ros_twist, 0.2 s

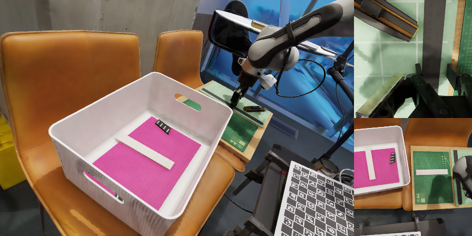R 572 -372 36, -3 3 -100, -1 100 3, 42. Camera 455 442 440, 33 -73 -60, -77 -57 27

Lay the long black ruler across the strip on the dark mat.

twist: {linear: {x: -0.002, y: 0.002, z: 0.001}, angular: {x: 0.00, y: 0.00, z: -0.02}}
gripper: {position: 0.002}
